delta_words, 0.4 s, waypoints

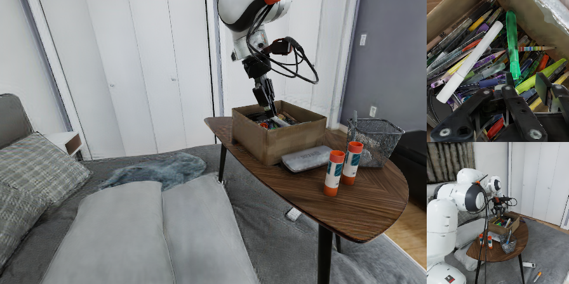R 158 209 636, 29 94 -16, -40 -3 -91, 32. Camera 335, -3 42 91, 100 6 0

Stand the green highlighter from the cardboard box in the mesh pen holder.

R right 1 down 19 away 4 tipaway 1 ccw 1 tipright 1 open 1
